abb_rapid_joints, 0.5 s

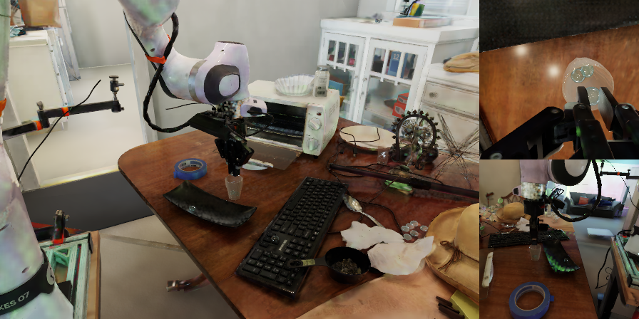R joints 21 16 9 -127 -6 145 8, 477 275 90, 0 0 -100, -43 90 0, 17. Camera 226 -481 542, 30 84 -46, 94 -34 -1
MoveAbsJ [20.6,16.4,9.3,-127.2,-5.7,144.6,8.4], vmax, fine, tool0;
g_MoveTo 16.7;

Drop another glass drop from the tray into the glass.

MoveAbsJ [20.6,18.3,9.1,-127.7,-6.5,147.0,9.1], vmax, fine, tool0;
g_MoveTo 3.3;
